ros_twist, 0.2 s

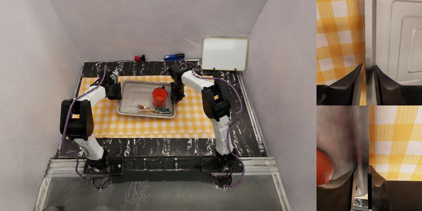R 382 -82 42, 14 10 -98, -7 -99 -11, 16. L 396 255 74, 54 -16 -83, -5 -99 15, 15. Camera -187 8 952, 51 1 -86, -1 -100 -2

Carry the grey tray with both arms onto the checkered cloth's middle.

right_twist: {linear: {x: -0.007, y: 0.013, z: -0.080}, angular: {x: -0.01, y: 0.02, z: 0.03}}
right_gripper: {position: 0.000}
left_twist: {linear: {x: -0.007, y: 0.003, z: -0.082}, angular: {x: -0.01, y: 0.01, z: 0.01}}
left_gripper: {position: 0.000}
